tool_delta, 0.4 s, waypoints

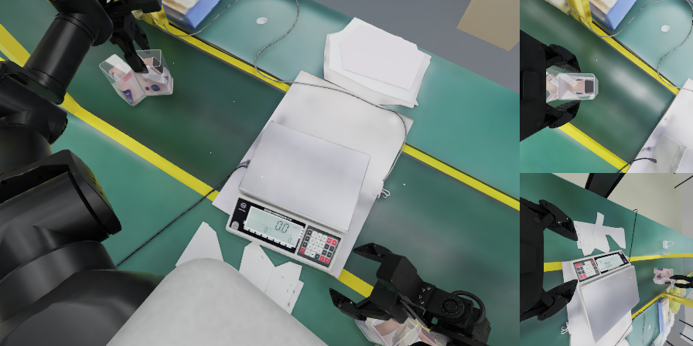R 173 720 55, -51 78 37, 59 0 81, 92. L -327 748 633, 17 99 1, 7 0 -100, 67. Camera 884, 0 93 36, 100 0 0

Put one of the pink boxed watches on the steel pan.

R500500500500500500500 L642514481502506526486
